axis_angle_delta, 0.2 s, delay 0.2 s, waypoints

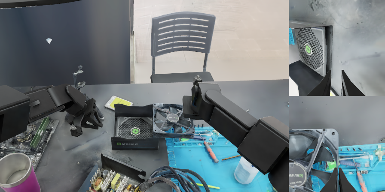R 583 -232 95, 28 2 -96, -4 -100 -4, 3. L 578 99 52, -4 -57 -82, -5 82 -57, 16. Camera 12 -26 761, 71 -4 -70, -2 -100 4

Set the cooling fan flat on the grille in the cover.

right position: 0.3 6.6 -0.1; rotation: -0.29 -0.26 0.92 2.7; gripper: 0.0
left position: 0.9 3.1 5.2; rotation: 0.13 -0.75 0.65 4.5; gripper: 1.7
